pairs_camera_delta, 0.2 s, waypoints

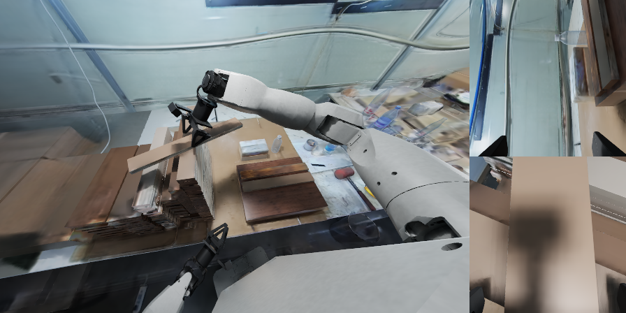R -176 -74 511, -53 75 39, -54 -66 53, 88. L -40 304 560, 61 -62 50, 0 62 78, 56. Base. Head -25 52. Camera 825, 0 -62 -78

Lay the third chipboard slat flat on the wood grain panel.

R: position x=+0 y=+4 z=+4 rotation rx=-0.2 ry=+0.0 rz=+0.0 grip=+2 | L: position x=+0 y=+0 z=+0 rotation rx=+0.0 ry=+0.0 rz=+0.1 grip=+1 | head pan=+0.0 tilt=-0.1
